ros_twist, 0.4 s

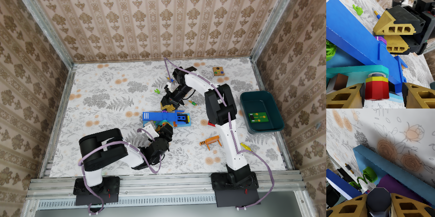R 357 -9 65, -35 66 -66, 0 -71 -70, 21. L 254 -5 75, 92 -28 -27, 1 -68 73, 40. Camera -138 -9 939, 49 1 -87, -3 -100 -2

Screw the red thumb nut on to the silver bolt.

right_twist: {linear: {x: 0.000, y: 0.000, z: 0.000}, angular: {x: 0.00, y: 0.00, z: 0.00}}
right_gripper: {position: 0.018}
left_twist: {linear: {x: 0.000, y: -0.001, z: 0.000}, angular: {x: 0.00, y: 0.00, z: 0.00}}
left_gripper: {position: 0.039}
